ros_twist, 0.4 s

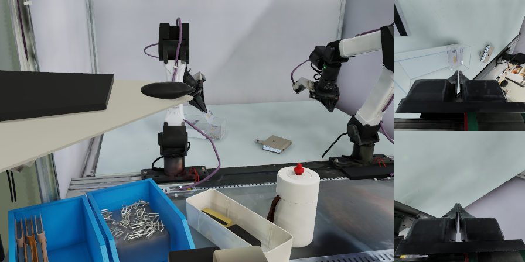R 240 -301 124, 38 -4 -92, 87 -33 37, 0. L 352 154 107, 4 -61 -79, -36 -75 56, 0. Camera -1033 393 534, 93 -14 -35, -15 -99 0

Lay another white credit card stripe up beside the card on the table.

right_twist: {linear: {x: 0.000, y: 0.000, z: 0.000}, angular: {x: 0.00, y: 0.00, z: 0.00}}
right_gripper: {position: 0.000}
left_twist: {linear: {x: 0.058, y: 0.004, z: 0.047}, angular: {x: 0.51, y: -0.21, z: -0.03}}
left_gripper: {position: 0.000}
